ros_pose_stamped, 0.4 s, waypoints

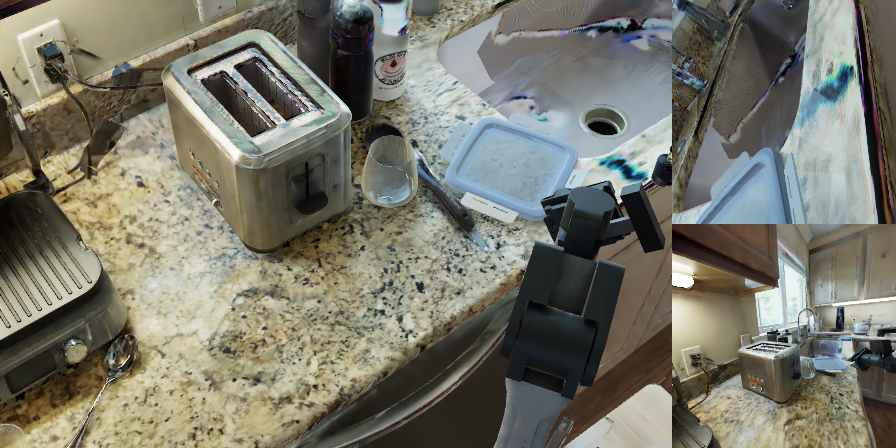R 297 -428 40, 48 -83 -28, -63 -11 -77, 34. Camera -186 355 1025, 51 -38 -77, -60 -80 0
pose: {position: {x: 0.2968, y: -0.4280, z: 0.0405}, orientation: {x: 0.441, y: -0.667, z: 0.600, w: 0.035}}
gripper: {position: 0.0343}

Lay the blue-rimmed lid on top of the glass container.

pose: {position: {x: 0.2977, y: -0.4525, z: 0.0269}, orientation: {x: 0.470, y: -0.657, z: 0.588, w: 0.048}}
gripper: {position: 0.0341}
